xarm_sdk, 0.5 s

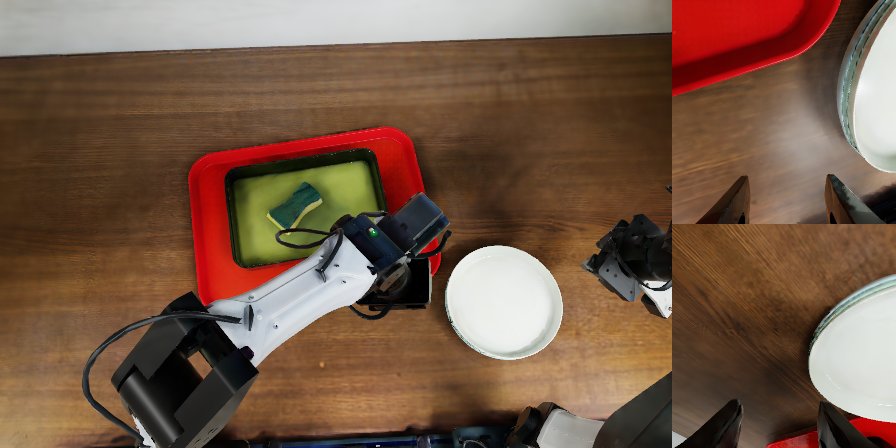R 259 -371 133, 31 14 -94, -73 67 -14, 37. L 221 -93 94, -5 -34 -94, -8 -94 34, 36. Camera 27 26 909, 36 -2 -93, -5 -100 0
right.set_servo_cartesian([258.9, -371.2, 132.8, -171.5, 17.7, -130.0])
right.set_gripper_position(336)
left.set_servo_cartesian([220.6, -92.8, 93.9, 160.1, 1.3, -5.3])
left.set_gripper_position(332)

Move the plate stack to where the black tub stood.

right.set_servo_cartesian([257.0, -433.3, 148.8, -168.6, 16.9, -131.4])
right.set_gripper_position(339)
left.set_servo_cartesian([218.9, -124.3, 105.2, 158.0, 0.7, 1.2])
left.set_gripper_position(340)
